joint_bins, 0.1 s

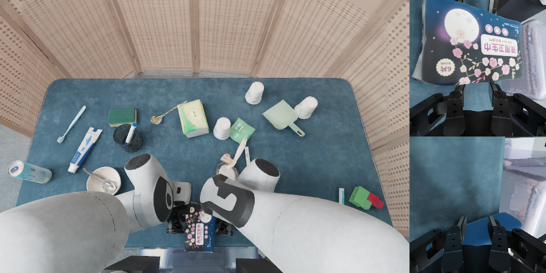R joints 20 7 5 -161 46 140 32, 218 -75 33, -44 32 -84, -88 2 48, 32. L joints -21 8 -6 -159 -45 139 56, 221 54 36, -45 -29 -84, -88 3 47, 32. Camera 230 -18 856, 36 0 -93, 2 -100 1

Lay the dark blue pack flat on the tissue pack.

127 119 126 129 120 120 135 98 129 119 130 128 134 121 122 98
